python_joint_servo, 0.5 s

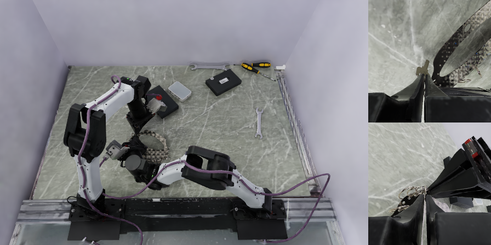R joints 76 134 75 49 50 -38, 271 187 78, 90 43 -11, 37 -60 71, 3. L joints -22 114 89 -67 9 31, 311 173 71, -9 -14 -99, -79 -59 15, 3. Camera -175 7 957, 51 -3 -86, -1 -100 3
right.servo_j([1.323, 2.341, 1.316, 0.854, 0.867, -0.661])
right.gripper.move(0.003)
left.servo_j([-0.376, 1.996, 1.559, -1.174, 0.152, 0.542])
left.gripper.move(0.003)

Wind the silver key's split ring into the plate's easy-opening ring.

right.servo_j([1.324, 2.346, 1.322, 0.856, 0.871, -0.662])
right.gripper.move(0.000)
left.servo_j([-0.370, 1.970, 1.542, -1.143, 0.165, 0.553])
left.gripper.move(0.000)
